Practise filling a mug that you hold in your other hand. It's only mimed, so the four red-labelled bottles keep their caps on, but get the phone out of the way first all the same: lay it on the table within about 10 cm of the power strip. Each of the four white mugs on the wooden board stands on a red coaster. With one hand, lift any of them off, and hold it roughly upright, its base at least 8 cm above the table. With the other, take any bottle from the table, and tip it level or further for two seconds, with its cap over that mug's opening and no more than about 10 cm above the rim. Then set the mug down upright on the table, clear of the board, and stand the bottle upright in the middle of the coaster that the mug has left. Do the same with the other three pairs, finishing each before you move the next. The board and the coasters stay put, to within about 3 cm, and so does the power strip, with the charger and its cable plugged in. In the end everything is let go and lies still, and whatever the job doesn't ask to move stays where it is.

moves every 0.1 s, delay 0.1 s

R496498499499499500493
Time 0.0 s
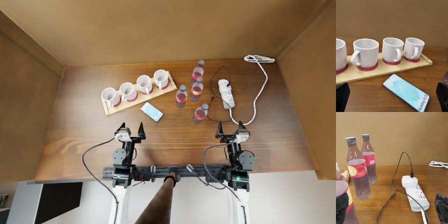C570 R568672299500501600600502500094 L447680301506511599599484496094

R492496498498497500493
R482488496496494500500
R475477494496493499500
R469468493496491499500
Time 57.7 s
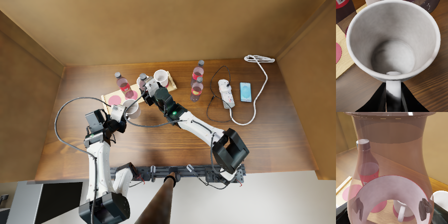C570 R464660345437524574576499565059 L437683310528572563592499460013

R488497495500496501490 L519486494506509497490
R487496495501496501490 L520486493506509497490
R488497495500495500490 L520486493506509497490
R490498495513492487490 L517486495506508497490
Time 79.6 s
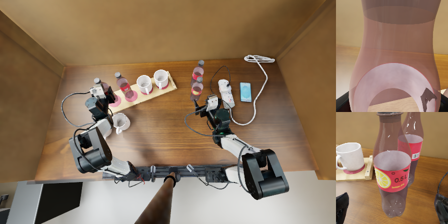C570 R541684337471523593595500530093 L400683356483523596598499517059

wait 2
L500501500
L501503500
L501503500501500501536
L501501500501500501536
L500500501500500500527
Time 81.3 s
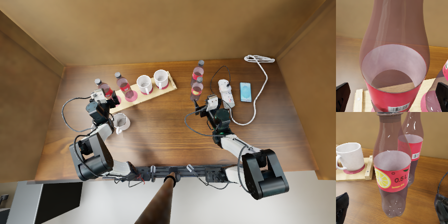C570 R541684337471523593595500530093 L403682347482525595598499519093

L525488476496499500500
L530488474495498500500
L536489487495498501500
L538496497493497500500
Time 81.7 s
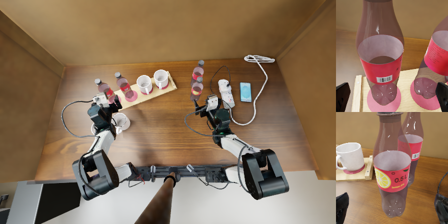C570 R541684337471523593595500530093 L411681339482534592598499520093

L539504503491496499500
L536500508492495500460
L533490514496494500460
L531485519497494500473
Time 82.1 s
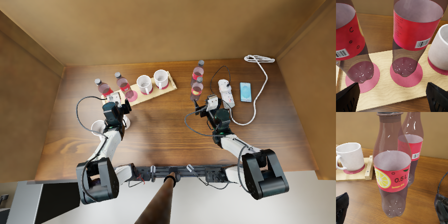C570 R541684337471523593595500530093 L428688340483551585598500520052

L533490518496494499490
L535493516496494499495
L537492516497495498500
L537491515497494498500
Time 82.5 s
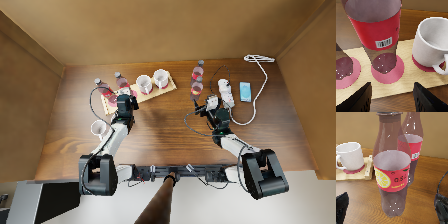C570 R541684337471523593595500530093 L439690343482559579598502521044

L538491514497493498500
L538490513498492498500
L525488511501493498500
L521490511502493498500
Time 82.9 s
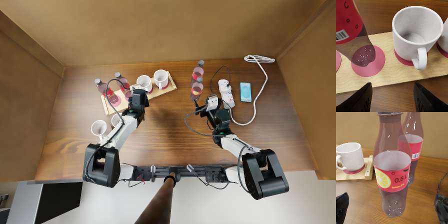C570 R541684337471523593595500530093 L452692346480565573597503524044

L519493511501493498500
L523495512501495498500
L521494511501495498500
L517492509502496498500
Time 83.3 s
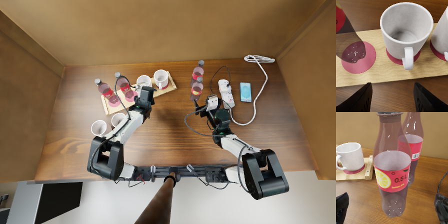C570 R541684337471523593595500530093 L457693347477568569596503529044

L515491509502497498500
L511493509502497499500
L509495510503498499500
L507496510503499500500
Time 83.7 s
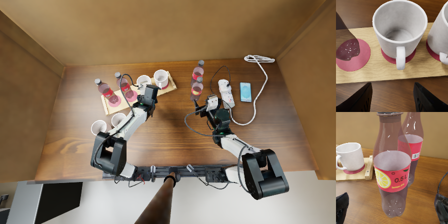C570 R541684337471523593595500530093 L460694349476569568595502532044

L507496511
L508495512503500499500
L508492510503500499500
L507490509503500499500
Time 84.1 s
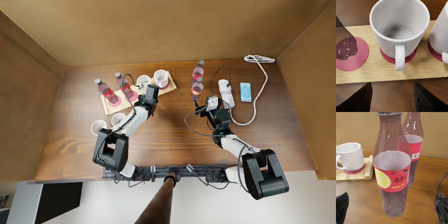C570 R541684337471523593595500530093 L460697350475570567594503533044

L507489507504500499500
L507490506503500500500
L506491506
L506490506503500500500
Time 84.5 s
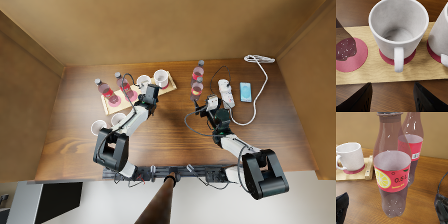C570 R541684337471523593595500530093 L460696351475569567594502533044

L505492504
L503496502
L501497501
hold
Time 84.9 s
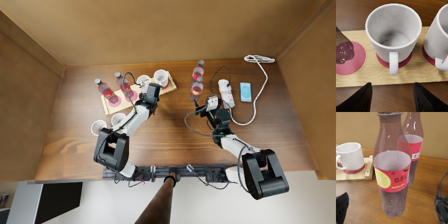C570 R541684337471523593595500530093 L461694352475568569594501533044

hold
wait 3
R498500506 L499504503
R496500513500502500500 L498507507
R492501525 L496514514
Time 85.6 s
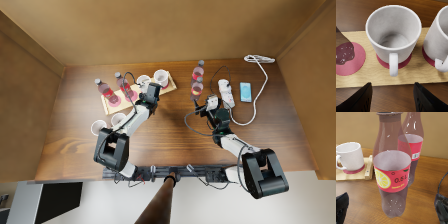C570 R540684340472524593596500529093 L462695353475568569594501533044

R491502531500504500500 L494517518
R489502529500504500500 L493517517
R490502524500503501500 L491515515
R493501520 L493512514
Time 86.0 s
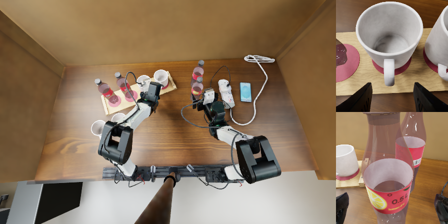C570 R538685348474524594596499527093 L461700357474568569594502534044

R494502517 L495510512
R494501513 L495509510
R494501511 L496508508
R494501508 L496507507
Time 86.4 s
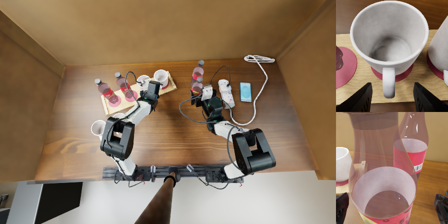C570 R537686354475524594597500526093 L460702360474568569594502534044

R494501508 L496507507
R494501508 L496506507
R493501509501501500500 L495506507
R494501507 L496506506
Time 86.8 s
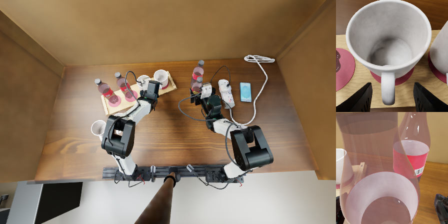C570 R536687357476523594597500525093 L460704362474568569594502534044

R495501504 L496505505
R496500501 L497504503
R496499501 L497502503
R496499501 L497502503
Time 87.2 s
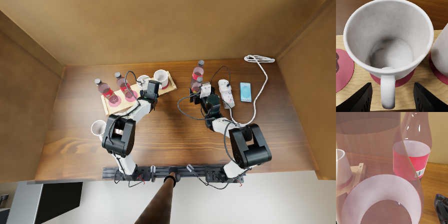C570 R536687357476523594597499525093 L459704362474568569594502534044

R497500501 L497502503
L498502502
L500502501
hold
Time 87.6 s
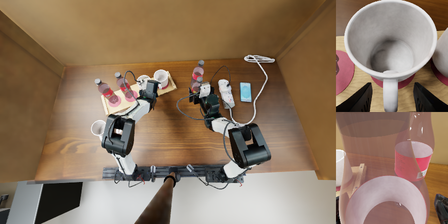C570 R535687357476523594597499525093 L459705363475568569594501533044

hold
hold
hold
hold
R500500500500500500460 L499500500500499500460
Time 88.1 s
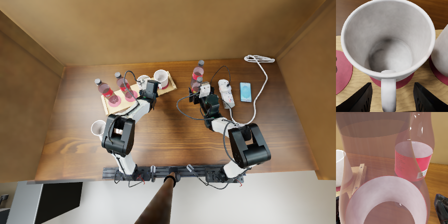C570 R535687357476523594597499525093 L459705363476568569595501532044

R500500500500500500460 L499500500500499500460
R500500500500500500460 L499500500500499500481
R500500500500500500460 L499500499500499500488
R500500500500500500460 L499500499500499500488
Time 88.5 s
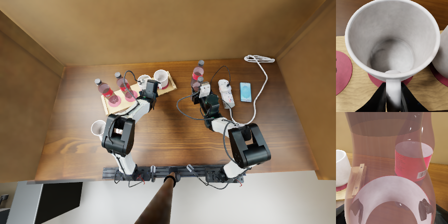C570 R535687357476523594597499525058 L459705363476568569595500533013

R500500500500500500460 L499500499500499500488
R500500500500500500460
L500493502502500500490
L501486505504500500490
R499495500 L501478504504500500490
R499490500 L501470503504500499490
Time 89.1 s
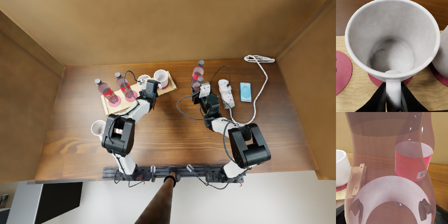C570 R535687358476523594597499525058 L459705363476569568595501533013

R494479501500498500490 L499454496504506499490
R489468501500496500490 L497440489505511499490
R476462502502492501490 L496439485507516499490
R467457505505490502490 L496444483509518499490
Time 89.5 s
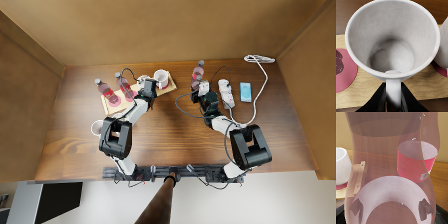C570 R532684359475528593596499526058 L458697359481571568597501526013

R465463504505489502490 L498459481507518499490
R463471503503488501490 L501473480505519500490
R460477504502487500490 L504478479505520499490
R456480505502486500490 L505477479506521499490
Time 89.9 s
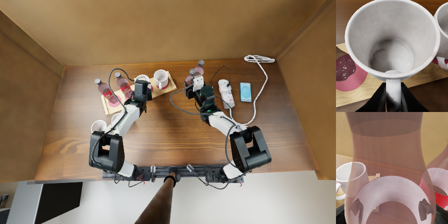C570 R520674362465523591593500536058 L456693352493572569599500510013

R469491503500489499490 L505474487507516499490
R470496501499489499490 L508472487508516499490
R467493503499489498490 L510472484508517499490
R458487504500487498490 L510473478507519498490
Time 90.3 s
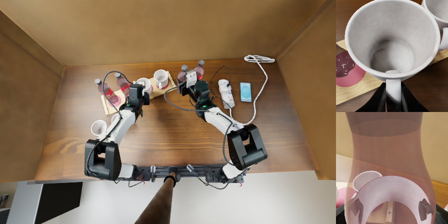C570 R510670364456524587589501545058 L456692347503572569600500496013

R468489501501489499490 L509473485507515498490
R470488500501489499490 L513472484507516498490
R468489501500489498490 L517472481506518499490
R461486502501488498490 L518471476506519498490
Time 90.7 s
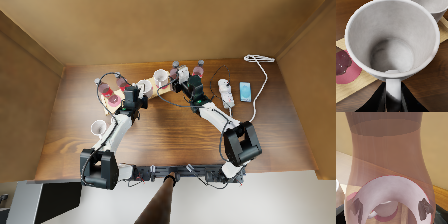C570 R497665366446523581584501555058 L458689340514573567598499481013

R469489499501489499490 L516472484507516498490
R474492498501490499490 L515473486508515498490
R477495499500491498490 L514477486507514498490
R476495499500491498490 L513478485506513498490
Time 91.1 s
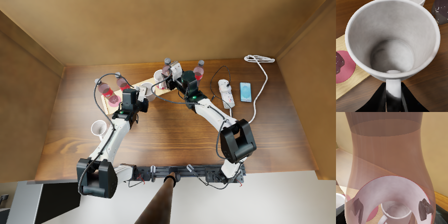C570 R490662367441523577580501561058 L460686336521572566596499471013

R477496498500491498490 L512478487506512498490
R481496497500492499490 L512478489506511497490
R485498498500493499490 L511479491507510497490
R490500497500494498490 L509479493507508497490
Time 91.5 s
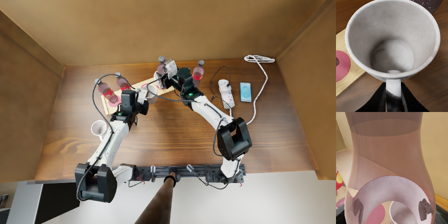C570 R484659367436522574576501565058 L462685333525573564593499464013

R491501497500495498490 L509480493507507497490
R490501497500495498490 L508482493506507497490
R488501498500494499490 L508483492506507497490
R488501497500494499490 L508483492506508497490
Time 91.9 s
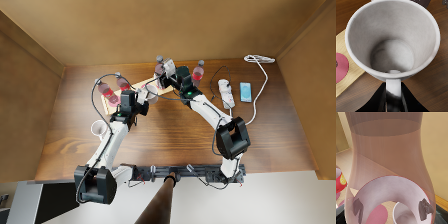C570 R481659368434522572574501568058 L462685332527573563592500461013

R490502497500495498490 L508482492506507497490
R493502497513492485490 L508483494506506497490
R495502497527489472490 L508483495506505497490
R497502497539485460490 L507483496506505496490
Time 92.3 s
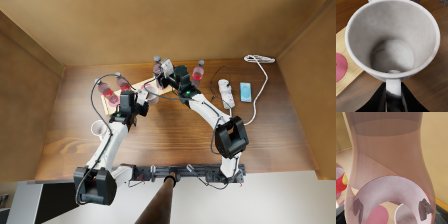C570 R480658367433522571570489570058 L463684332528573562591500459013

R497503498547484452490 L507483496506505496490
R497503498551482448490 L507483496506505496490
R498503498553482446490 L507485497506504497490
R498502498554482445490 L505491499504503498490
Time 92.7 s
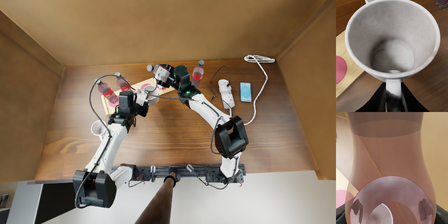C570 R480658367432522570540430560058 L464681331532569564590499456013

R498502498554482445490 L502497499
R498502498553482446490
R498502498552482448490
R499502498537487462490
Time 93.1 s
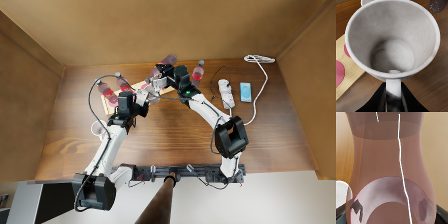C570 R480658367432522570487402518058 L465680330534569564589499455013

R499503499522491476490
R499503499511494488490
R499502499505496494490
R499503499503497496490
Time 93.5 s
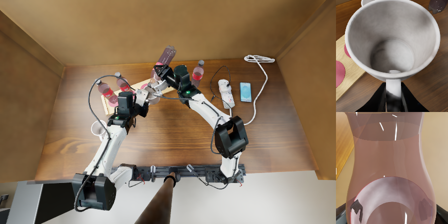C570 R479658367432522570469405499058 L464680330534568565589499455013

R499503499501498497490
R500503499
hold
hold
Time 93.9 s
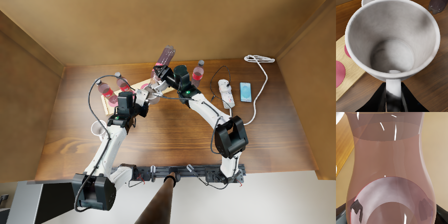C570 R479659367431523569466406497058 L464680330534568565589499455013

hold
hold
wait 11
R500499500487504513490
R500499500474508526490
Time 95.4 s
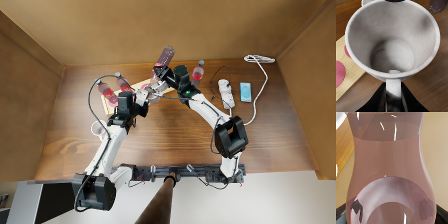C570 R479659367431523569471404503058 L464680330534568565589499455013

R500499500461511539490
R500499500454514546490
R500500500449515550490 L497503498500498500490
R500500500447516552490 L494505495499496500490
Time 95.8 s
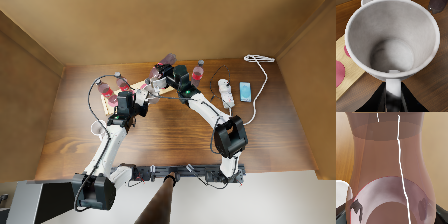C570 R479659367431523569509409540058 L464680330534568565589499455013

R500500500446516553490 L487514486498491500490
R500500500446516554490 L482522480498488500490
R500500500451515549490 L477526474497484500490
R500500500456513543490 L474526472497482500490
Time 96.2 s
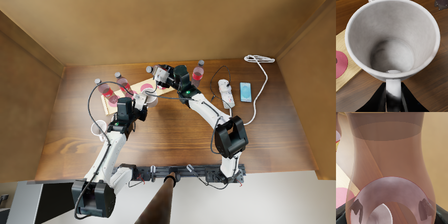C570 R479659367431523569556456571058 L460686324527568568593500463013

R500500500462511537490 L475522474497482500490
R497501501475508525490 L475523477498482500490
R493501501485504515490 L476527479499482500490
R492502501493502507490 L478528480498484500490
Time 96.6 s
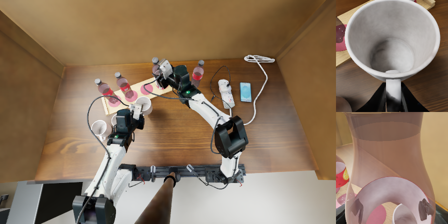C570 R479659367431523569570496571058 L453693315517568571598499478013

R479503500497501503490 L483532485497487500490
R468504498 L486534491498490500490
R460509502499502501490 L491528495497493500490
R460514508499505500490 L493525495495495500490
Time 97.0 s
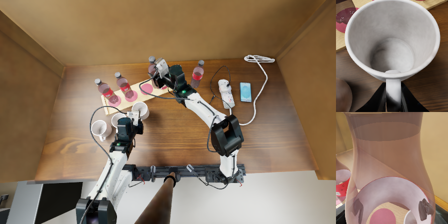C570 R467660367429523567569500572058 L449702311510568573599499487013

R466516513499507499490 L495519497496496501490
R474522518500509499490 L496513498497497501490
R478525521501509500490 L497511498496497501490
R482525521501509500490 L497510498496498501490
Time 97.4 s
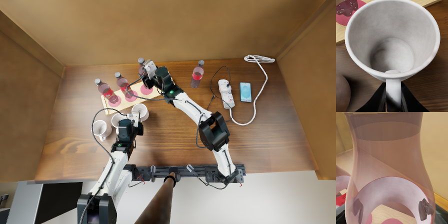C570 R458666371433524570572500569058 L449704311509568573599499488013

R487528518501508500490 L497509498496498501490
R490524513501507500490 L498508498497498501490
R493520510501505500490 L498508498497498501490
R495512507501504500490 L498506499497498500490
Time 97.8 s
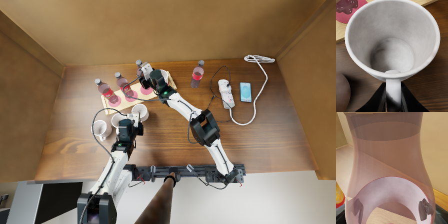C570 R454676376437525574576500565058 L448705311508569572599499490013

R496510504502503500490 L499504499
R496508503502502501490
R496510501
R496512501
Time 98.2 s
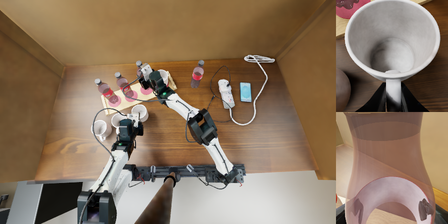C570 R454679378438524575577500564058 L448706311507570571600499491013

R497512500
R497512500
R498513500
R498514499
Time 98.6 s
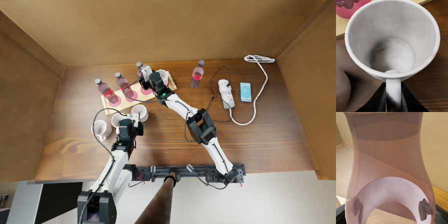C570 R453681378438523575577501564058 L448706310507570571600499491013

R498513499
R499511498
R499511498
R499510498
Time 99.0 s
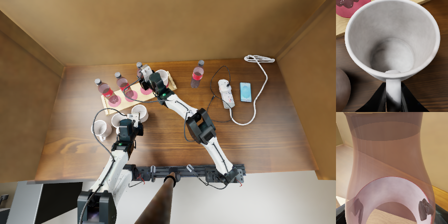C570 R453682378438523575577501564058 L448706310507570571600499491013

R499510498
R499511498
R500511498
R501509498
